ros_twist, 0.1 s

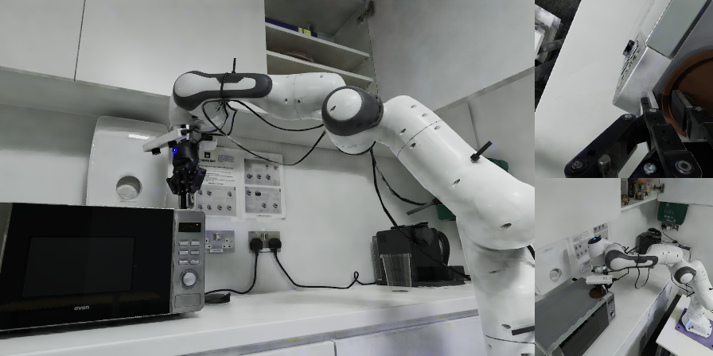R 485 461 276, -6 -4 -100, 83 55 -7, 20. Camera -349 605 119, 88 -40 26, -40 -91 -4

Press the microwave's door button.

twist: {linear: {x: 0.000, y: 0.000, z: 0.000}, angular: {x: 0.00, y: 0.00, z: 0.00}}
gripper: {position: 0.019}
